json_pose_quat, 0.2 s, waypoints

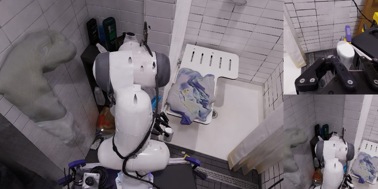R 190 -190 92, -56 -72 -41, -79 61 -1, 33. Camera -264 -2 1054, 59 -6 -80, -11 -99 0
{"arm": {"position": [0.190, -0.190, 0.092], "rotation": [0.489, 0.367, -0.754, 0.242], "gripper": 0.033}}

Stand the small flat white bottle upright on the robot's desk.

{"arm": {"position": [0.142, -0.194, 0.105], "rotation": [0.511, 0.282, -0.792, 0.181], "gripper": 0.000}}
